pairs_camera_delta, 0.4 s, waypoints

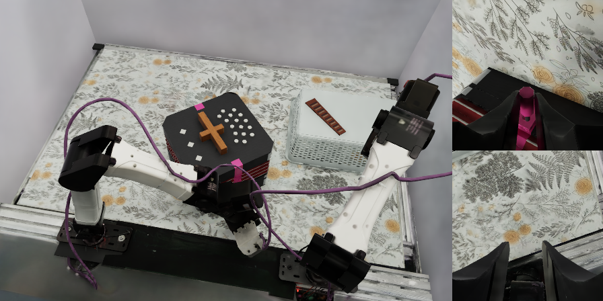R 343 15 832, 29 6 96, 85 44 -29, 28. L 52 158 1004, 46 37 81, -78 60 17, 11. Camera 988, 1 -57 -82

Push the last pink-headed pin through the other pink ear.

R: rotation rx=+0.0 ry=+0.0 rz=+0.1 grip=+1 | L: position x=+3 y=-4 z=+14 rotation rx=+2.0 ry=-1.0 rz=-1.4 grip=-11
